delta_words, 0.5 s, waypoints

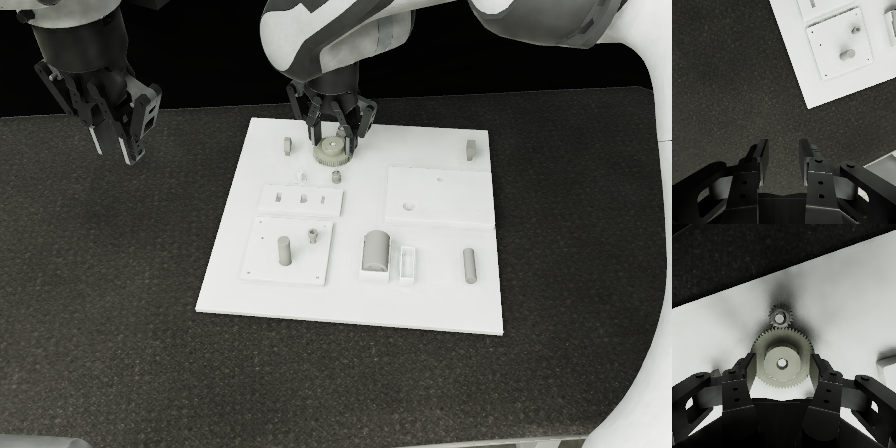R -13 668 785, 0 100 0, 91 0 -42, 47. L -229 449 528, 0 100 0, 90 0 -44, 27. Camera 706, -1 74 67, 100 1 0

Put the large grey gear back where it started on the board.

R up 1 tipaway 0 close 44 L tipaway 0
